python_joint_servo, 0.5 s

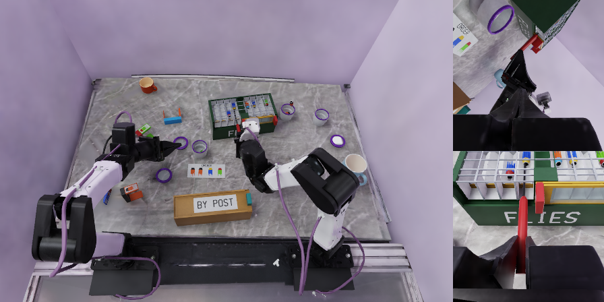R joints 40 107 42 49 31 9, 401 -67 91, 96 15 -24, 16 -99 0, 12. L joints -4 77 38 -3 33 -98, 332 159 161, 59 -59 -55, 71 6 70, 0. Camera -164 16 965, 51 -3 -86, -1 -100 2
right.servo_j([0.705, 1.875, 0.727, 0.862, 0.536, 0.150])
right.gripper.move(0.012)
left.servo_j([-0.074, 1.340, 0.672, -0.048, 0.572, -1.707])
left.gripper.move(0.000)

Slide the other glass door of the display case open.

right.servo_j([0.709, 1.866, 0.707, 0.880, 0.544, 0.146])
right.gripper.move(0.000)
